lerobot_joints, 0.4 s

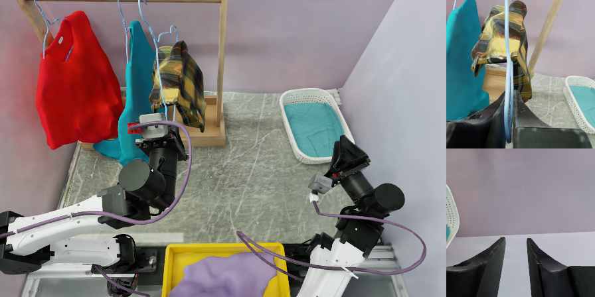R joints -36 23 37 -5 -62 -81, 223 -305 374, 90 43 8, -7 -4 100, 29. L joints -76 58 66 10 -75 6, 217 120 451, 100 0 8, -1 -98 21, 4. Camera -173 29 974, 53 -4 -85, -2 -100 4
{"right_j1.pos": -36.3, "right_j2.pos": 22.5, "right_j3.pos": 36.7, "right_j4.pos": -5.4, "right_j5.pos": -61.5, "right_j6.pos": -81.4, "right_grip.pos": 34, "left_j1.pos": -75.8, "left_j2.pos": 57.8, "left_j3.pos": 66.3, "left_j4.pos": 10.0, "left_j5.pos": -75.1, "left_j6.pos": 5.6, "left_grip.pos": 4}

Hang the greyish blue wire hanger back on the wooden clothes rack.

{"right_j1.pos": -36.3, "right_j2.pos": 22.5, "right_j3.pos": 36.7, "right_j4.pos": -5.4, "right_j5.pos": -61.5, "right_j6.pos": -81.4, "right_grip.pos": 34, "left_j1.pos": -70.9, "left_j2.pos": 59.9, "left_j3.pos": 61.4, "left_j4.pos": 14.2, "left_j5.pos": -68.1, "left_j6.pos": 13.2, "left_grip.pos": 0}
